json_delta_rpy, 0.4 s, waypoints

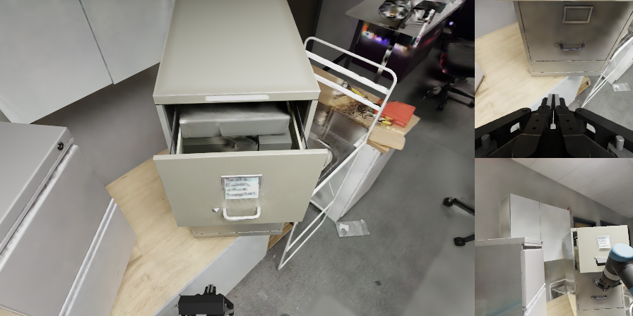R 338 -92 393, 51 -53 -68, -71 -71 3, 1. Camera 150 -1 1177, 45 -45 -77, -71 -71 0

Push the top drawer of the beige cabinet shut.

{"arm": {"position": {"x": 3.8, "y": -51.4, "z": 47.2}, "rotation": {"roll": -19.7, "pitch": -19.6, "yaw": 2.4}, "grip": 0.00}}
